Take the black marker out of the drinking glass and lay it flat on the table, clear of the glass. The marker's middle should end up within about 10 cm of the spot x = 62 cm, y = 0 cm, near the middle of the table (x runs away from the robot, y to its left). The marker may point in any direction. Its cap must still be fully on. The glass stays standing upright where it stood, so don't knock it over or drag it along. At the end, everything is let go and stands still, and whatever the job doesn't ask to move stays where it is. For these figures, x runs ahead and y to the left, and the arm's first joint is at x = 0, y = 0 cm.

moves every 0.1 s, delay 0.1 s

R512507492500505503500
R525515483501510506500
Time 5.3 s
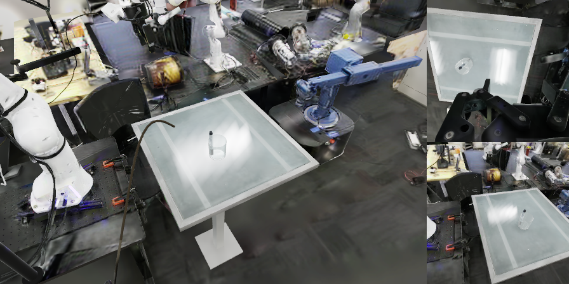C543 R437616505513599498448508585088e348549417

R542526472502518511500
R554534465502523515500
R561538463503526517500
R565539465503527517500
R566538468503528517500
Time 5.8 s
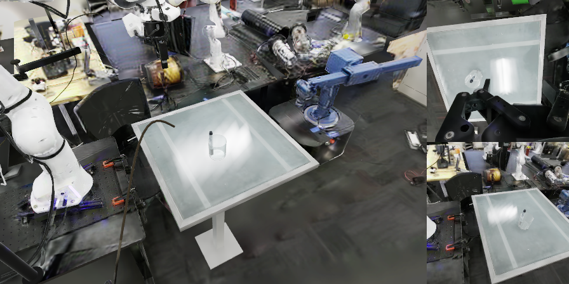C543 R452627492499600498469501595088e358549421

R566538470503528518500
R565539470503528518500
R564540470503528519500
R563541470502528519500
R563542470502528519500
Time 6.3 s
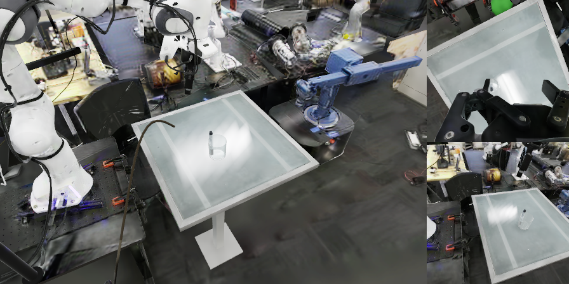C543 R473643479481598505500495600088e379551426

R562546472502528519500
R561549473503528519500
R554552478503526519500
R547553482502524518500
R533547491502520515500
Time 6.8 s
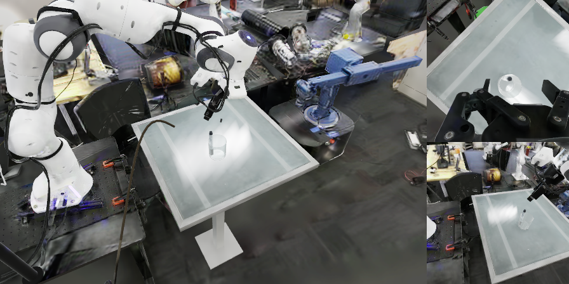C543 R495664465463591520540496592088e407565429

R522540499501516512500
R512521504501510508500
R507505505500506505500
R505494504500503503500
R503489503500502502500
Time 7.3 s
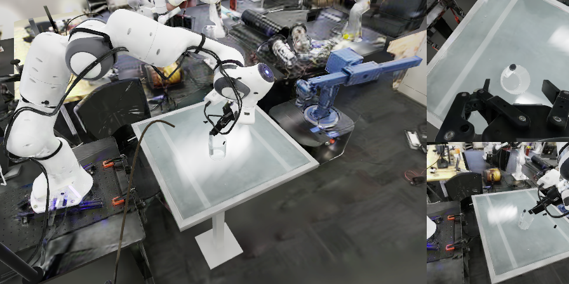C543 R502679463457586527554500584088e420576429

R502490502
R501492502
R501495501
R501498500
hold
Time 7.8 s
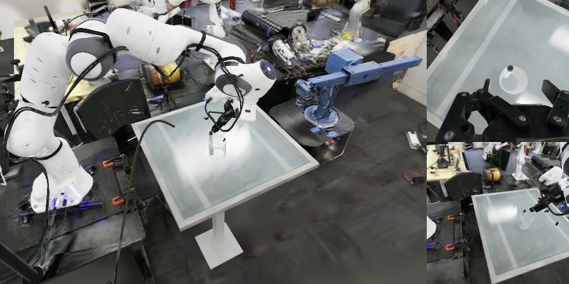C543 R502677464457586528555500584088e420577429

hold
hold
hold
hold
hold
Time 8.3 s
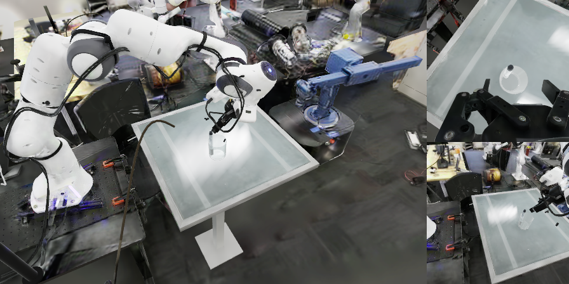C543 R502677463456585528555501584088e421578429

hold
R496511502503500504500
R493523504506500508500
R490534506509500511500
R490541507511499512500
R490540508511499511500
R491535509511499510500
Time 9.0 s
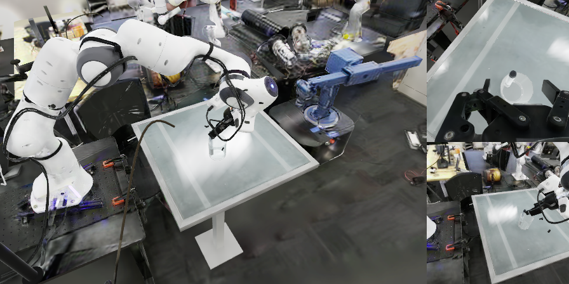C543 R498686466447578534556502583088e425583429

R492527509509499506486
R492521509506499503486
R493513508504499501474
R494509508503499499484
R496504506503499498472
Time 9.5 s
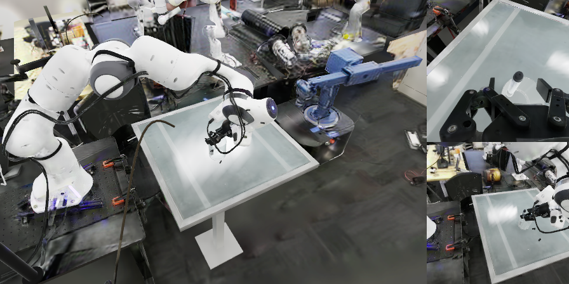C543 R494696468440571538555502583070e430591428

R498503503503499498481
R499503502503500498489
R499503501502500498500
R499503501502500498500
R499503501502500498500
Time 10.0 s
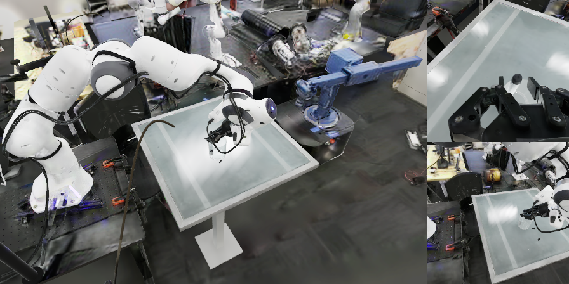C543 R494696469440570538555501584046e430591428

R499503501502500498500
R498501500
R498500499
R498498499
R499497499
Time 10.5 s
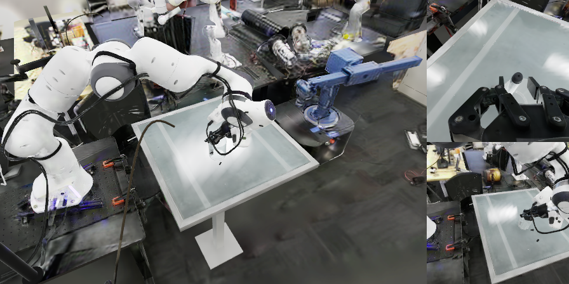C543 R494698470441570540555499584046e430591428

R499496500500500499460
R499496500500500499460
R499497500500500500460
R499499499499500500467
R501494499499500500476
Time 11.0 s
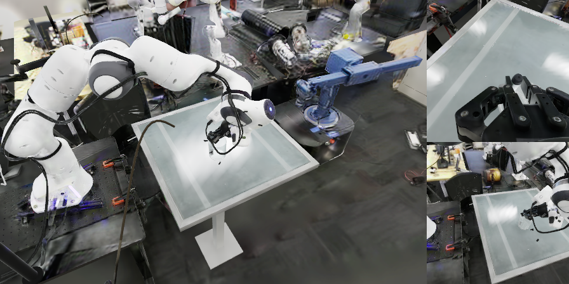C543 R494697470442571540555498583020e430590427

R503489499499500500484
R506475499499500500484
R508463499499500501484
R509448498
R510438498
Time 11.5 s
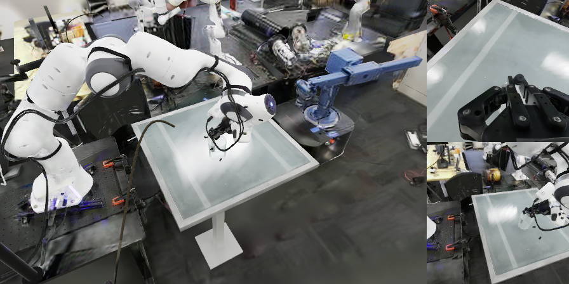C543 R495691470443572540555497584016e428587427

R510436498
R509439498
R507459498498500503490
R505478498498500503490
R503494498498500503490
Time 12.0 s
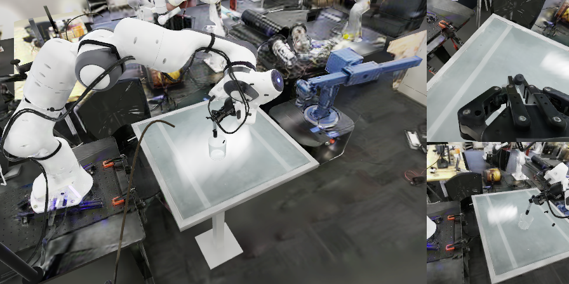C543 R497671470443572541555496584016e425582426

R502501498498500503490
R502501499498500503490
R502501499498500503490
R503501499499500503490
R504501499
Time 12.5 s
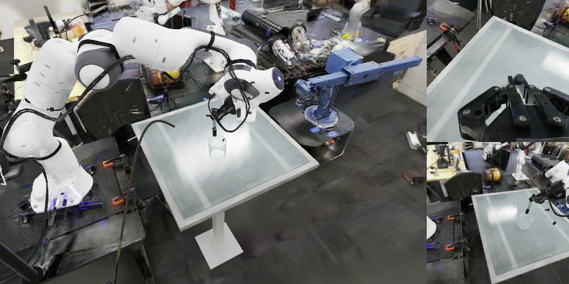C543 R497669470442571540555498583016e425582426

R505501499
R504500499
R502499500
R501499500
hold
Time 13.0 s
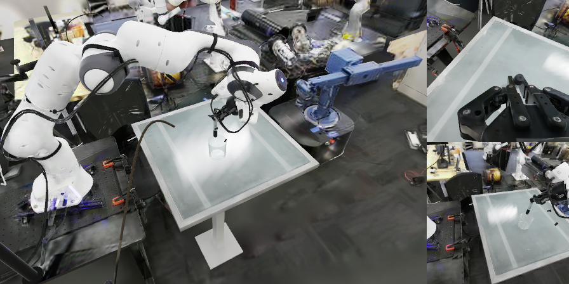C543 R498669469441570540555499583016e426584426

hold
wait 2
R495497508497499494490
R492493516495499489490
R487493527491498482490
R479492534489497478490
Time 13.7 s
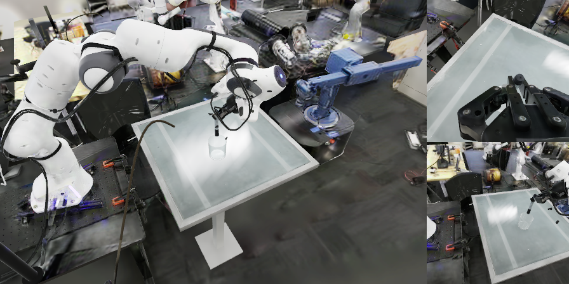C543 R499669472444574538554498584016e425582427

R472497537487497475490
R468503535487497474490
R467513528487498474490
R467521522487498474490
R470528516488498474490
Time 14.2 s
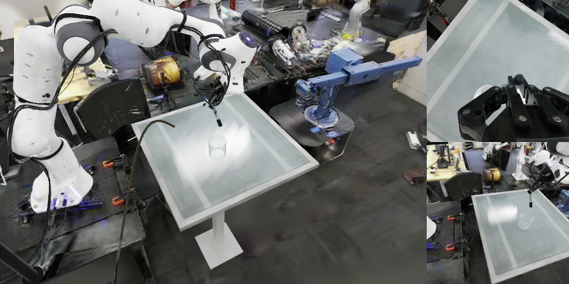C543 R495670488468592523549496587016e410569435

R473532513488497474490
R475534510489497474490
R477535509489497475490
R480535506489497475490
R482535504489497475490
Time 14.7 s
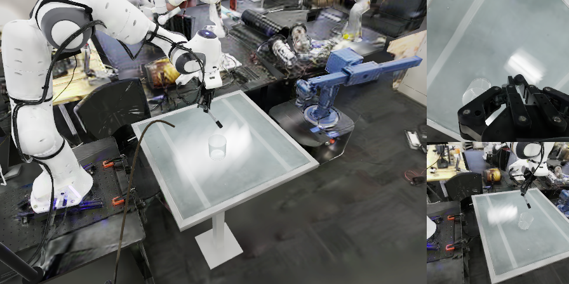C543 R490684497498600506544496590016e400563441

R485536502490497474490
R486537502490496475490
R488540503491496475490
R490542504491496476490
R492543504491496477490
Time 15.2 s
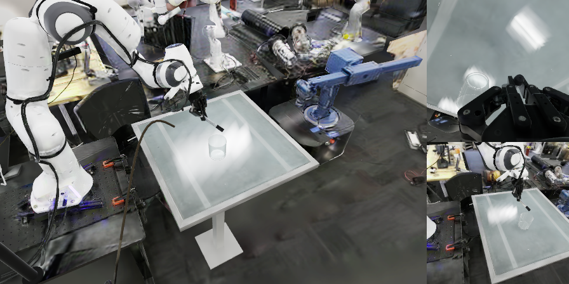C543 R487698499531594490538497592016e395565450

R493544505491496477490
R495541505491496479490
R497538505491495480490
R501535506493496484490
R503533505495496487490
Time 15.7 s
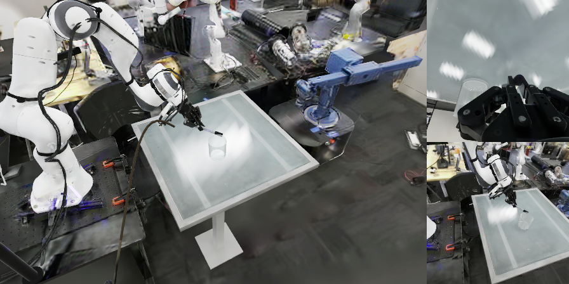C543 R484713500557579479534500594016e388575471

R504529503498497493490
R504524501500497497490
R504515500
R503506499
R499504498501499501540
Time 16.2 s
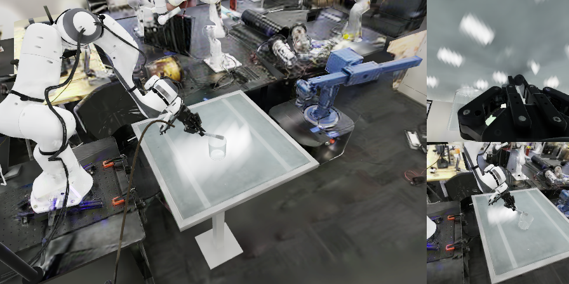C543 R485722502565572477533500594016e384586482

R496503498501499502540
R495497498501499502540
R494491499501498502540
R489478500501499502540
R484466501500499502540
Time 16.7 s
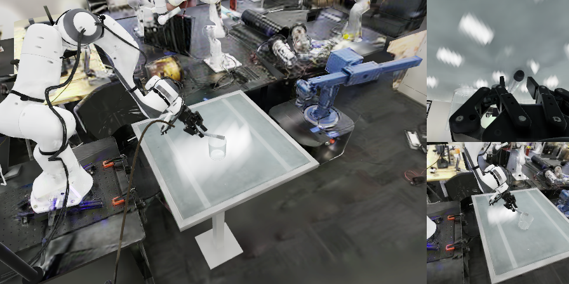C543 R486722502566572478533499595048e384586482

R473454503500499502535
R462446502499499503526
R455448500499500504517
R451453497499501504508
R460468492499501505500
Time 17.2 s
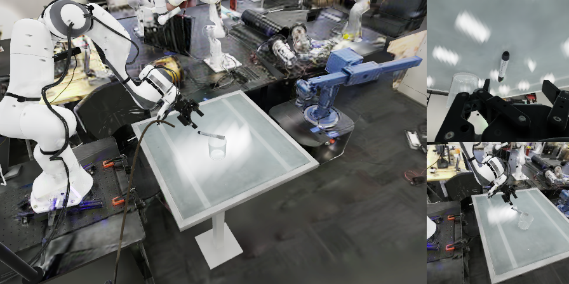C543 R482710507568571480531498595089e380578477

R469482488498501505500
R478492485498501505500
R484497485498501504500
R486498487498500504500
R487497489498500504500
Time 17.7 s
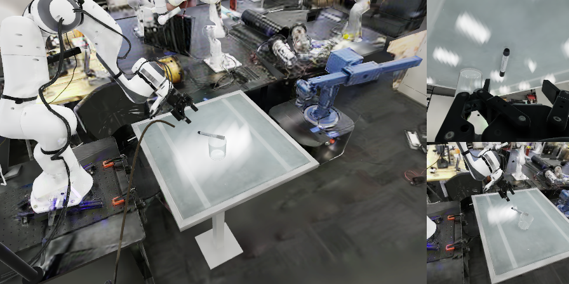C543 R475703508567572480531498595088e376570471

R488496491499500503500
R491495495
R495496497
R498498499
hold
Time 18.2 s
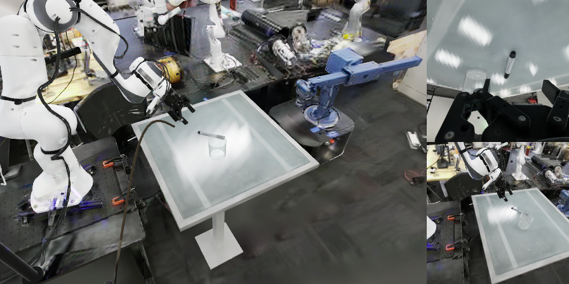C543 R472702505564574479531500595088e376568468

R503501500
R503501501
R503502501
R502502502
R502502502
R502502502
R502502501
R502502501
R502502501
R502501502
R502501502
R502500503
